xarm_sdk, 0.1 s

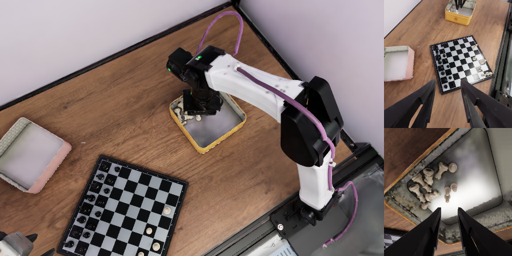R 391 -196 62, -2 -1 -100, -49 -87 1, 29. L 258 272 204, 27 -61 -75, -91 -42 1, 43. Camera 152 -9 750, 29 -19 -94, -52 -86 2
right.set_servo_cartesian([391.4, -196.4, 61.5, 179.3, 0.6, -29.3])
right.set_gripper_position(285)
left.set_servo_cartesian([258.0, 272.2, 203.7, 178.9, -41.7, -64.2])
left.set_gripper_position(429)

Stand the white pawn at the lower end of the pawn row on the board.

right.set_servo_cartesian([394.3, -193.3, 47.9, 180.0, 0.2, -29.4])
right.set_gripper_position(293)
left.set_servo_cartesian([258.1, 272.4, 203.5, 178.7, -41.7, -64.2])
left.set_gripper_position(430)
